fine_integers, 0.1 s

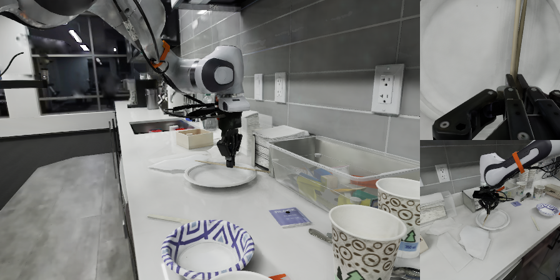R 713 56 43, 0 0 -100, 95 32 1, 8. Camera 142 -521 302, 63 74 -22, 76 -65 -4
71344,5622,4298,18353,25490,94,844

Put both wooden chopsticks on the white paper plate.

70827,5962,4027,18410,25412,37,222
